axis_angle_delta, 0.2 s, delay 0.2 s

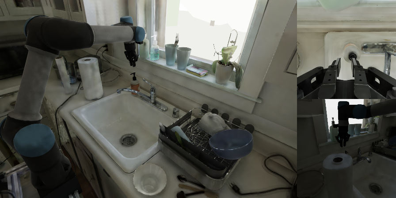R 696 292 249, 11 0 -99, 0 -100 0, 22. Camera 2 -587 665, 59 60 -54, 72 -69 1

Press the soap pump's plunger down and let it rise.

position: -0.3 -2.1 -3.4; rotation: -0.53 0.83 0.20 0.1; gripper: 0.0
